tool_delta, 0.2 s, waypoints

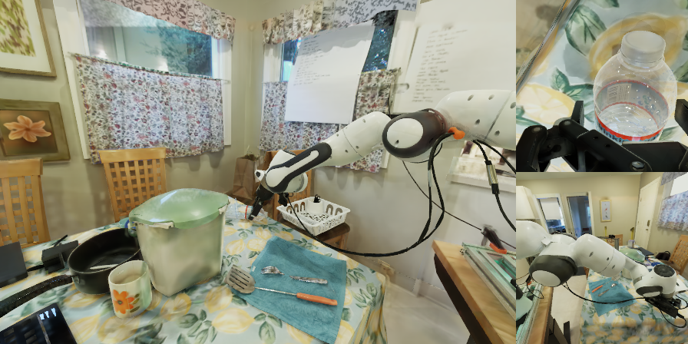R -13 452 869, -42 89 16, -13 11 -99, 84. Camera 481, 1 27 96, 100 -4 0

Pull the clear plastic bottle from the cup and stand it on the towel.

R500499501501500501501
